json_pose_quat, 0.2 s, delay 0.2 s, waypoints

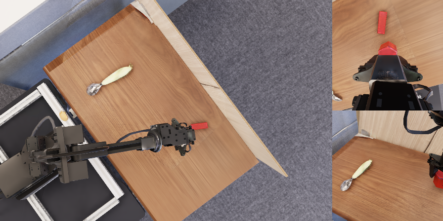R 316 -154 58, -3 1 -100, -31 -95 0, 38. Camera 294 -129 1064, 4 5 -100, 84 -55 0
{"arm": {"position": [0.316, -0.154, 0.058], "rotation": [0.000, -0.987, 0.159, 0.015], "gripper": 0.038}}

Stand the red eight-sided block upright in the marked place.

{"arm": {"position": [0.351, -0.066, 0.078], "rotation": [-0.005, -0.982, 0.188, 0.000], "gripper": 0.000}}
